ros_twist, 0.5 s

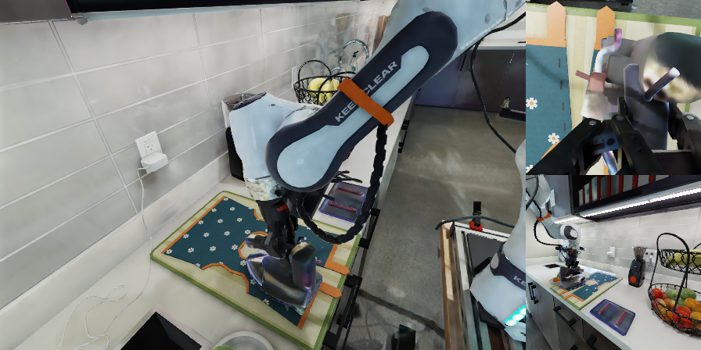R 460 187 140, -20 3 -98, -2 100 3, 36. Camera 301 537 603, 43 -72 -54, -88 -47 -7

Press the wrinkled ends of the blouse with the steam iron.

twist: {linear: {x: -0.005, y: -0.002, z: -0.048}, angular: {x: 0.01, y: 0.01, z: 0.00}}
gripper: {position: 0.000}
